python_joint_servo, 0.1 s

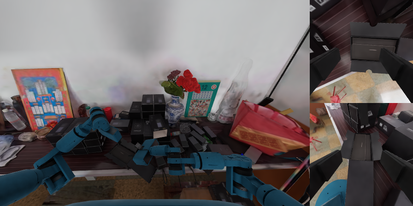R joints 147 -92 1 91 26 -47 -140, 450 128 169, 36 72 -59, 89 -45 0, 71. L joints -128 -81 138 -105 -30 112 -30, 533 276 169, 20 -6 -98, -45 -89 -4, 72. Torso joints 404. Base. Camera 55 -2 776, 85 0 -53, 0 -100 0
right.servo_j([2.569, -1.602, 0.024, 1.581, 0.450, -0.816, -2.439])
right.gripper.move(0.071)
left.servo_j([-2.230, -1.412, 2.405, -1.835, -0.518, 1.955, -0.516])
left.gripper.move(0.072)
torso.move(0.404)
base.move(0.000, 0.000, 0.000)

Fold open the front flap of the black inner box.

finish()
